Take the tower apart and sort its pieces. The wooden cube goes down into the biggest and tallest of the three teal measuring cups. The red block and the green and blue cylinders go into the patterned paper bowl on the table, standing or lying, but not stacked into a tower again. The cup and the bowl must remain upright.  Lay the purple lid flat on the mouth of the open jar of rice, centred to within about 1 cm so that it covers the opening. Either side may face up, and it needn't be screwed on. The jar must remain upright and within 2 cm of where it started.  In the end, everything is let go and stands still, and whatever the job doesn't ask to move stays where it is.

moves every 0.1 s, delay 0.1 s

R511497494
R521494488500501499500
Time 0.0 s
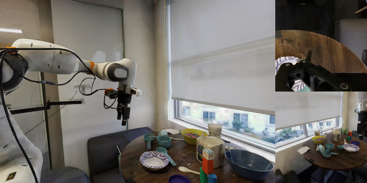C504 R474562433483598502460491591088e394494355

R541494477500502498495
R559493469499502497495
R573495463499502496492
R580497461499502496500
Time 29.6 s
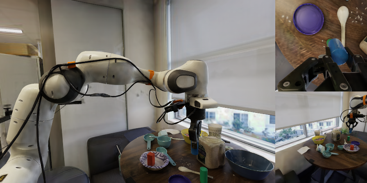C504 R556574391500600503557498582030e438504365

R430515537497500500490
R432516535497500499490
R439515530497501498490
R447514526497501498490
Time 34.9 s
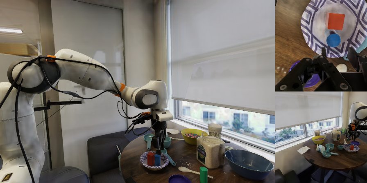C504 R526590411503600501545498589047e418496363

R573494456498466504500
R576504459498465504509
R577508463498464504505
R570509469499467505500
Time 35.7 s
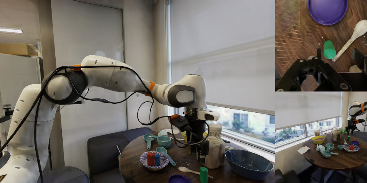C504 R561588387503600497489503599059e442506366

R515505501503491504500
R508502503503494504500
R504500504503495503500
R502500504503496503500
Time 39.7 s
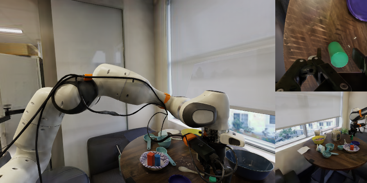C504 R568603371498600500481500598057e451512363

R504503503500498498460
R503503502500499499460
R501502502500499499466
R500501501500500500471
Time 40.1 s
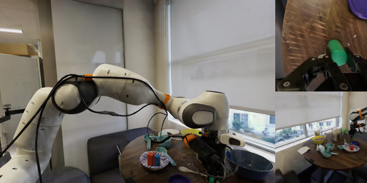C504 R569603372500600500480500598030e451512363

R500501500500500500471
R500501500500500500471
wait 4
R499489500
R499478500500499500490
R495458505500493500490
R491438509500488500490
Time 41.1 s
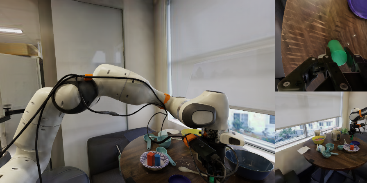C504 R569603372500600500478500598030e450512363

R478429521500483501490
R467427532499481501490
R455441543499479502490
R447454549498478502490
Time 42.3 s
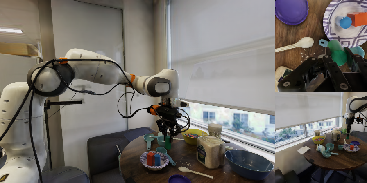C504 R533580417497600503427495568030e426499366

R469508518496486496490
R479510509496489496490
R489506499496493496490
R496500493497496497490
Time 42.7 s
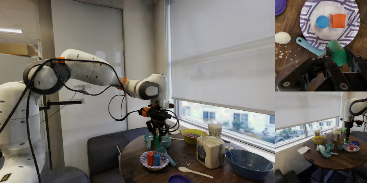C504 R523584427497600503418496557030e421498367

R500494490497498497490
R501491490497499496490
R502490490497499496490
R502490490497499497490
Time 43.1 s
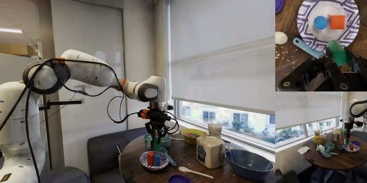C504 R522586427497600502417496555030e421497367

R501491492497499497490
R500494494
R499497497
hold
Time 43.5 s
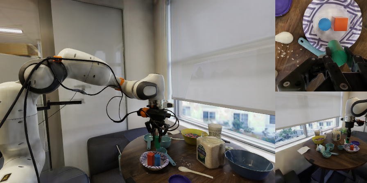C504 R523584425500600501416500554030e419497366

hold
hold
hold
hold
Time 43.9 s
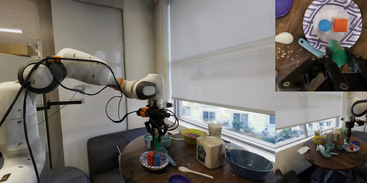C504 R522583424501600500416501554030e419497366

hold
R501511499
R501521498
R501533498
R503541500
R503542500
R503540499
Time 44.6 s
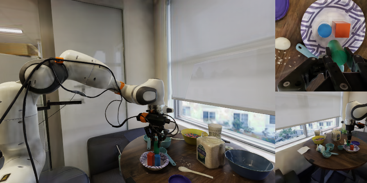C504 R521591423499600499416500554030e420497366

R502532499
R502524498
R503514499
R504507500
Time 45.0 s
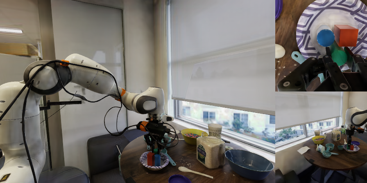C504 R521601422498600499416499554030e422498367

R504503501
R505501501
R504501501501501499514
R502501500501501500512
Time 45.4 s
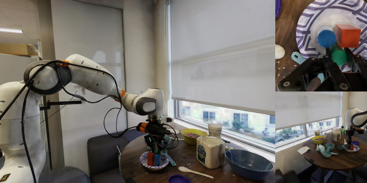C504 R521602422499600499416500554030e422498367

R501501500500501500512
R501501500500500500505
hold
hold
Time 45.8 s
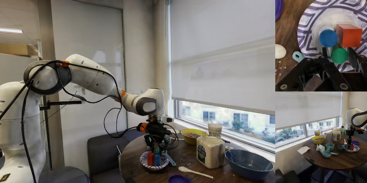C504 R522602422500600500416500555041e422498367

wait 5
R500488501
R500476501
R502461491503499499500
R502448480505499498500
R504455457509497496500
R505467440512495495500
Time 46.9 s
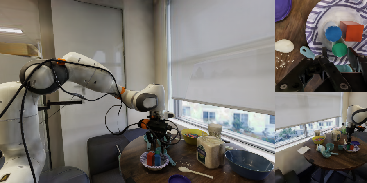C504 R524596421503600501416502555041e420497366

R504487429515494495494
R504504426516494493494
R502519439515494493495
R499527453514494493500
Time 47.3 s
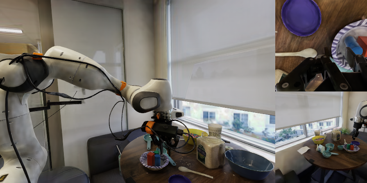C504 R530589402509599512415501552035e413495359

R496529474511495495500
R494527489510496495500
R494516499507497497500
R496507503505497498500
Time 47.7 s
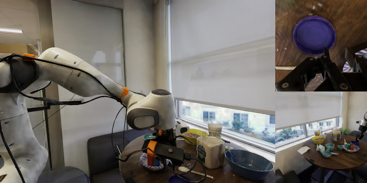C504 R531599388513596523413500549035e411495356

R497499504503498498500
R499496504503498498500
R499496504503498499500
R498497504503498499500
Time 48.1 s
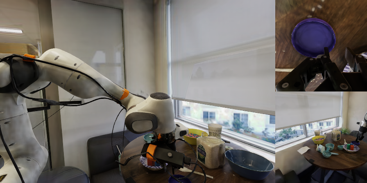C504 R530601388514596524413500548035e411495356

R498497503
R498497502
R497498501
R498498500
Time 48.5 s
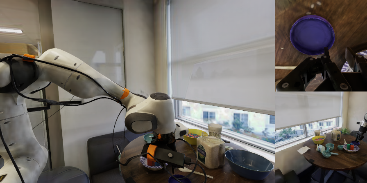C504 R530600389514595527412500547035e411495356

R498499499
hold
hold
hold
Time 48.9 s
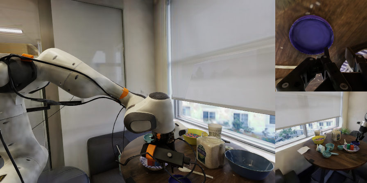C504 R530600389515595527412500547035e410495356

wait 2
R501510501
R502519501
R502527501
R504533500
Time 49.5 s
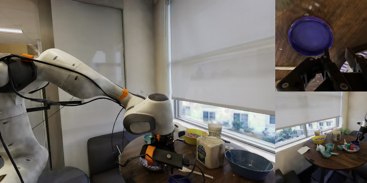C504 R529602389515595528412500547035e410495356

R505532501
R505528501
R505518502
R505510502
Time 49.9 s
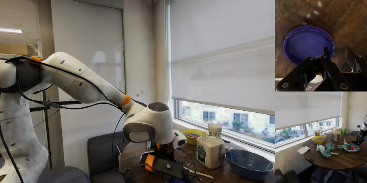C504 R529610389515595527412500547035e414495357

R505505503
R505503503
R505503503500500500466
R504503503500500500466
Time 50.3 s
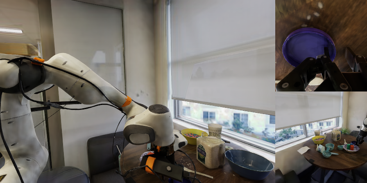C504 R529611389515595527412500547033e415495357

R504502503500500500469
R504501502500500500479
R502501502500500501490
hold
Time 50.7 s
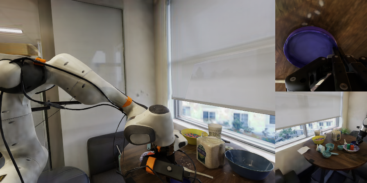C504 R530611389515595527412500547004e415496358

hold
hold
hold
R499501499
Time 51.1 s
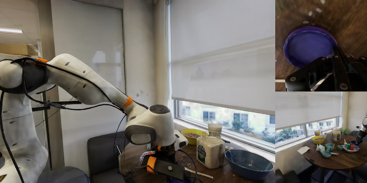C504 R531611390515595527412501547004e416496358

R498501499
R498501499
R498487499
R499474499
R502451501500503500497
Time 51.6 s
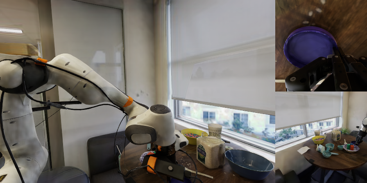C504 R531611390514595528412500547004e416496358

R505431503499505499497
R512417508499506499497
R517411513498507499497
R529418521498508499497
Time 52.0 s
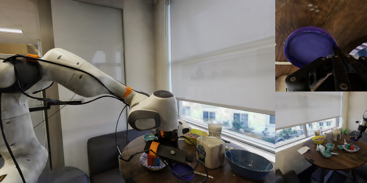C504 R534595392514595529413498550004e413495357

R539428528497508499497
R551444536496508500497
R562458541496508500497
R571472545496509501497
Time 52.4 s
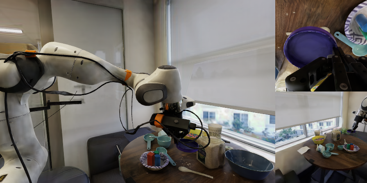C504 R543572401518594529417498556003e416496359

R577480546496509501497
R580485547496509501497
R581486547496509500497
R576489543497509500497
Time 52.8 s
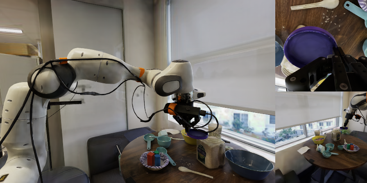C504 R562567416518594527421498561003e433502366

R571491539497508499497
R557497529497507499497
R546502520497506499497
R531501509497505499497
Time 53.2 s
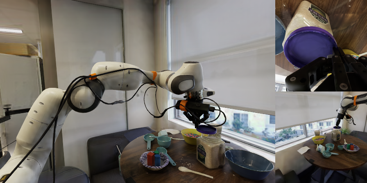C504 R579568428519595525424497565003e451515374

R520496502498504498497
R512490497498504498497
R507487494498504498497
R504486493498503498497
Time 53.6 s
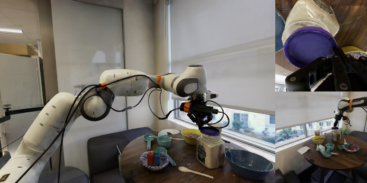C504 R584571432519595525425497566003e458522377

R504488493498503498497
R502491494498502499497
R501495496
R500498498
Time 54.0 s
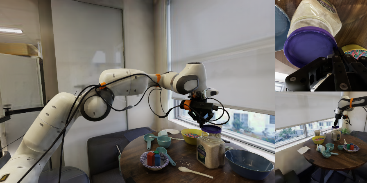C504 R585568430521595522427500568003e458522377

hold
hold
R500502501
hold
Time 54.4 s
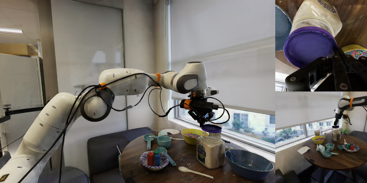C504 R585567430521595522427500568003e458522377

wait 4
R500504499
R499507499
R499510498
R499512498
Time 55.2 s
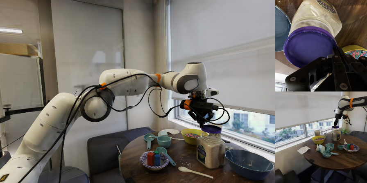C504 R585568430520595522427500568003e459523377

R499510498
R500509498
R500509498
R500508499
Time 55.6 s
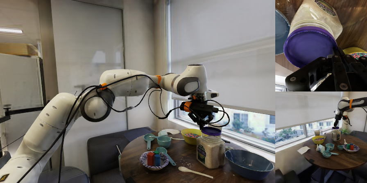C504 R585570430519596522427499568003e459523377

R499507499
R499505499
R499503499
R498502499
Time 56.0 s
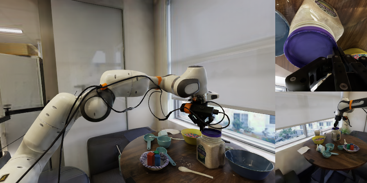C504 R585572429519596522427499569003e459523377

R498501499
R498501499
R497501499
R495500498
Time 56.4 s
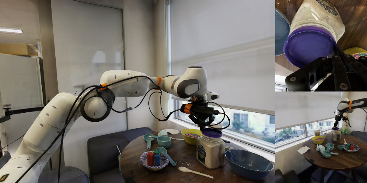C504 R586573430521595522427500569003e458522377

R495500498
R496499499
R498500500
hold
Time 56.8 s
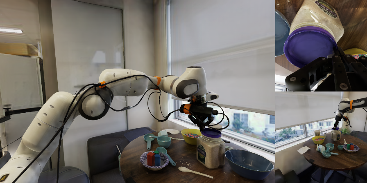C504 R584573429521595522427500568003e457521376

hold
R502501501
R502500501
R502500501
R502500501
R502500501
R502500501
R502500501
R502500501
R502500501
R502500501
R502500501
R502500501
R502500501
R502500501501501500519
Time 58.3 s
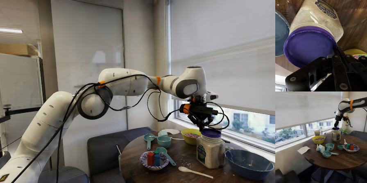C504 R584573429521595522427500568003e457520376

R501500501501501500519
R501500501501501500517
R500500501501501500507
R500500501
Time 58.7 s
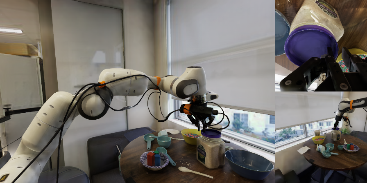C504 R585573429521595522427500568023e457520376

hold
hold
hold
hold
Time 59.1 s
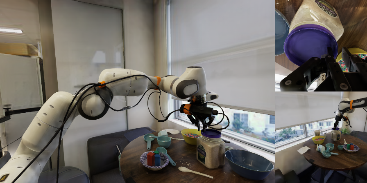C504 R585572429521595523427500568023e457520376

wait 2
R499488499
R498475499
R486462495499500500531
R473455490499500501531
R469464487499500502534
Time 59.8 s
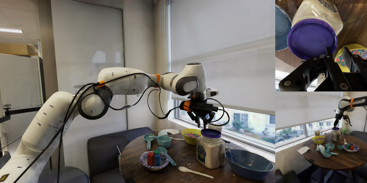C504 R585567429523594524427501569031e456520376

R468474487498500503525
R470488487498500503515
R473497489498500503506
R475501490498500503500
